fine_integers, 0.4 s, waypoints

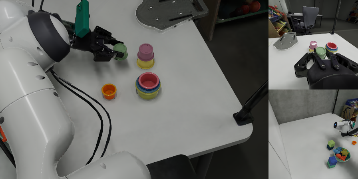R 624 -255 110, -24 -87 -43, -97 26 2, 45. Camera -251 -8 1152, 55 -19 -81, -32 -95 0
62410,-25520,10961,12982,-16676,7968,4527

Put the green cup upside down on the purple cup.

62720,-29801,11818,12781,-16566,8188,515
